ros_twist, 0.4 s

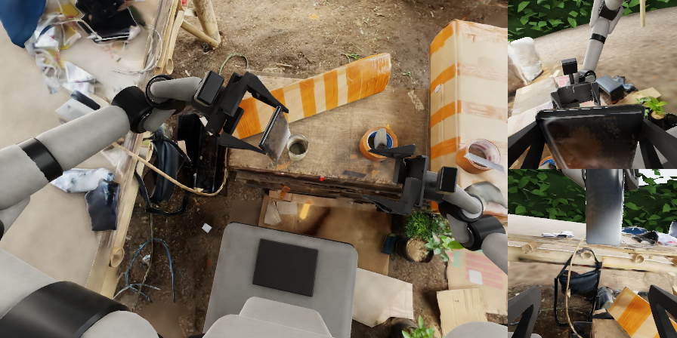R 323 -125 361, 1 99 16, 99 -3 13, 89. L 331 73 497, -31 -95 -8, -92 32 -21, 73. Camera 162 28 919, 23 14 -96, 19 -98 -10

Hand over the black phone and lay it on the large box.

right_twist: {linear: {x: 0.043, y: 0.000, z: 0.036}, angular: {x: 0.32, y: -0.12, z: -0.21}}
right_gripper: {position: 0.090}
left_twist: {linear: {x: 0.025, y: -0.096, z: 0.012}, angular: {x: -0.32, y: 0.15, z: 0.01}}
left_gripper: {position: 0.032}
